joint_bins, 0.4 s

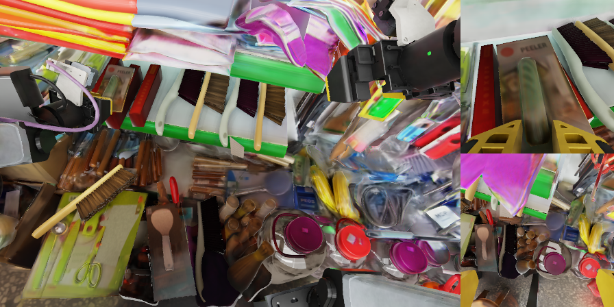R joints -13 76 98 -84 -7 -10, 270 -275 311, 48 1 -88, -2 -100 -3, 93. L joints 3 112 58 26 33 18, 504 164 102, 77 -51 -39, -56 -83 -2, 20. Camera 49 16 537, 51 -23 -83, -22 -97 13

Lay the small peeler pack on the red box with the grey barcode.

128 128 128 128 128 128 255 124 144 149 124 125 126 0
